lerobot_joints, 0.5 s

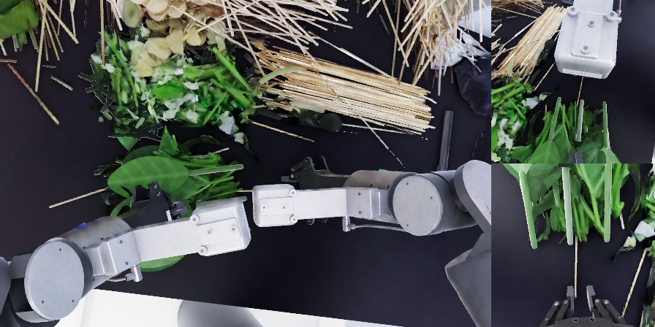R joints 6 8 -41 -69 -54 16 62, 266 -10 34, -5 25 -97, 98 21 1, 17. L joints 31 14 2 -92 33 3 -52, 213 150 77, 25 -52 -82, -90 -43 0, 0. Camera 264 237 715, 3 -25 -97, 19 -95 25
{"right_j1.pos": 6.4, "right_j2.pos": 8.4, "right_j3.pos": -41.1, "right_j4.pos": -68.9, "right_j5.pos": -54.2, "right_j6.pos": 15.8, "right_j7.pos": 61.7, "right_grip.pos": 25, "left_j1.pos": 30.5, "left_j2.pos": 14.5, "left_j3.pos": 1.6, "left_j4.pos": -92.5, "left_j5.pos": 32.7, "left_j6.pos": 2.9, "left_j7.pos": -51.6, "left_grip.pos": 0}

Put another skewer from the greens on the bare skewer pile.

{"right_j1.pos": 7.5, "right_j2.pos": 8.4, "right_j3.pos": -44.1, "right_j4.pos": -67.6, "right_j5.pos": -51.8, "right_j6.pos": 17.1, "right_j7.pos": 59.9, "right_grip.pos": 26, "left_j1.pos": 30.5, "left_j2.pos": 14.5, "left_j3.pos": 1.6, "left_j4.pos": -92.5, "left_j5.pos": 32.7, "left_j6.pos": 2.9, "left_j7.pos": -51.6, "left_grip.pos": 0}
